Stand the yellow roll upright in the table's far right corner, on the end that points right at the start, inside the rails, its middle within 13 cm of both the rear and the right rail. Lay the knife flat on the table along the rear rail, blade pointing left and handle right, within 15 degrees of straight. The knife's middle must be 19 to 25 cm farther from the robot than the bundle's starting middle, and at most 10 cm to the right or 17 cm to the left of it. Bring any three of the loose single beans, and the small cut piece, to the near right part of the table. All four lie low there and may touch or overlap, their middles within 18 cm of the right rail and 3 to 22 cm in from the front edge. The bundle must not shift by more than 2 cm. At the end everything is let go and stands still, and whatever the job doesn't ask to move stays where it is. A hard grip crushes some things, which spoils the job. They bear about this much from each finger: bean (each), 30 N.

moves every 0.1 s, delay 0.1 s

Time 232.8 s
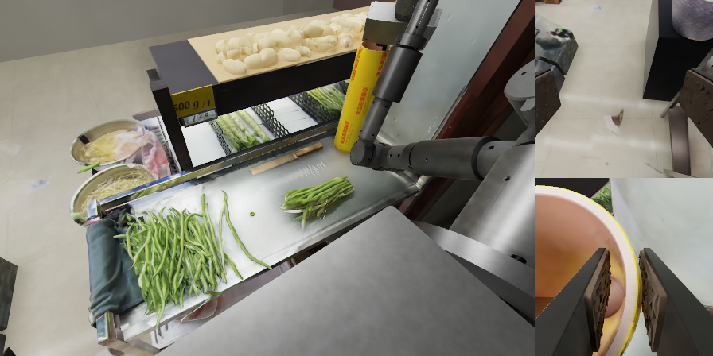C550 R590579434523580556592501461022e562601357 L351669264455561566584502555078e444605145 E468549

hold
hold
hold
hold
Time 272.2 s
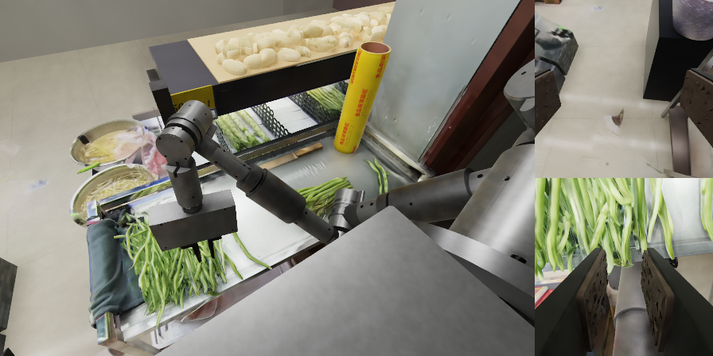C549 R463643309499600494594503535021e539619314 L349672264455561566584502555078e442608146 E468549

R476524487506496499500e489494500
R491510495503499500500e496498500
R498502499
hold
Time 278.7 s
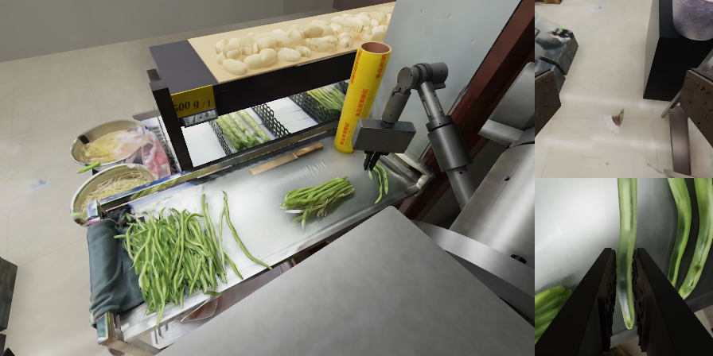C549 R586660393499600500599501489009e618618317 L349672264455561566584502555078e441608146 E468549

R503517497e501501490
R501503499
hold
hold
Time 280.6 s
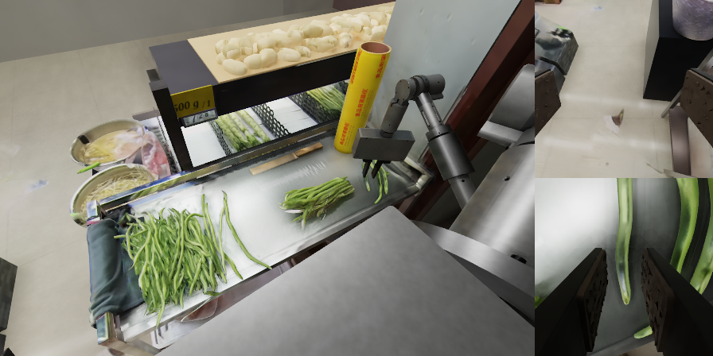C549 R587650390500600499599500489021e619617317 L349672264455561566584502555078e441608146 E468549

R504443492e504491524
R503463494e503493516
R501485498e501497507
R500497500
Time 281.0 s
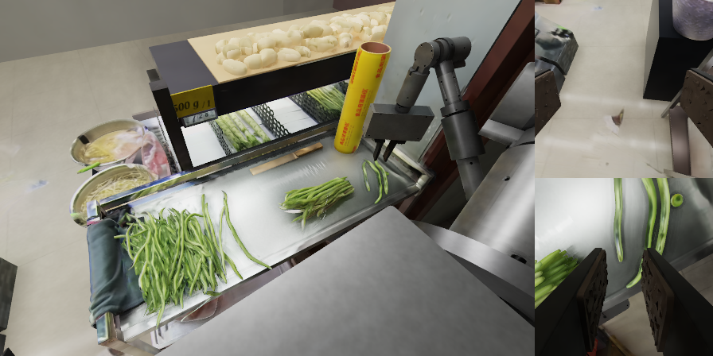C549 R588637388500600500599500489021e621615323 L349672264455561566584502555078e441608146 E468549

hold
hold
hold
hold
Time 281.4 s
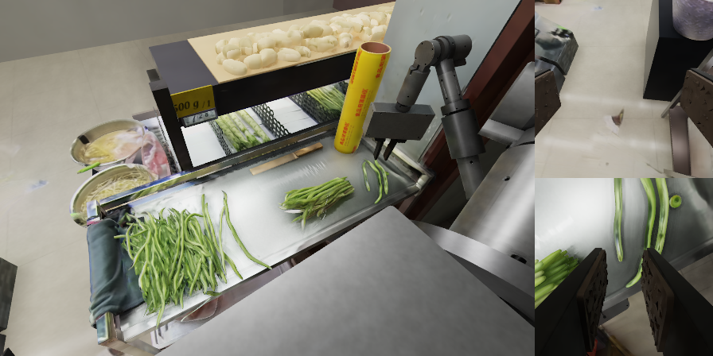C549 R588637388500600500599500489021e621614323 L349672264455561566584502555078e441608146 E468549

hold
hold
hold
hold
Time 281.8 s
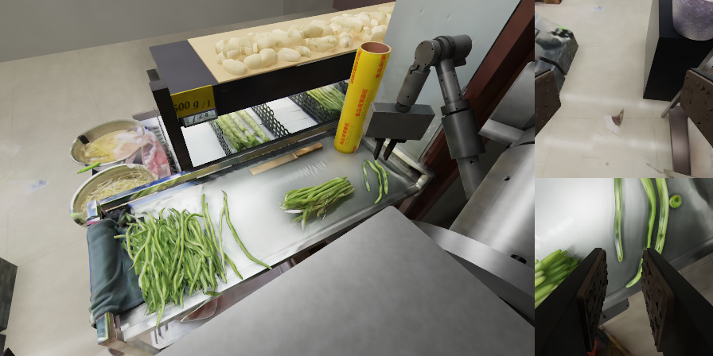C549 R588637388500600500599500489021e621614323 L349672264455561566584502555078e441608146 E468549

hold
hold
hold
hold
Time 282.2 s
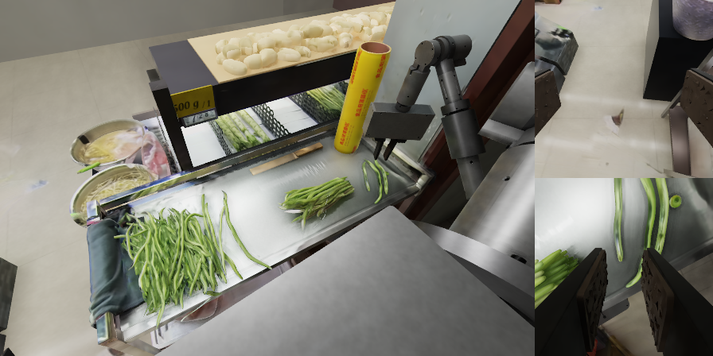C549 R588637388500600500599500489021e621614323 L349672264455561566584502555078e441608146 E468549

done
